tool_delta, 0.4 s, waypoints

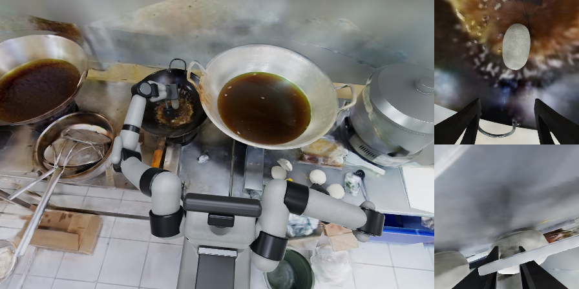R 501 1159 448, 26 66 71, -78 -29 56, 19. L -205 921 822, 12 80 59, -98 19 -5, 52. Camera 1185, 1 86 51, 100 -1 0

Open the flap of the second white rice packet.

R470516474525548504496 L584444418538534517501
